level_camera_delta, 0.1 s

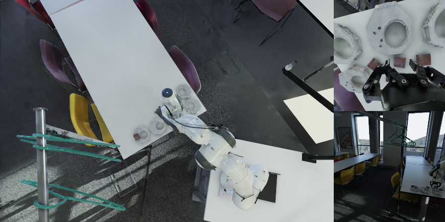R 7 1410 395, 2 100 -2, -94 2 -35, 68. Camera 1442, 0 97 26, 100 0 0

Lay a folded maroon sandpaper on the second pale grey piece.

R492521508501502503501
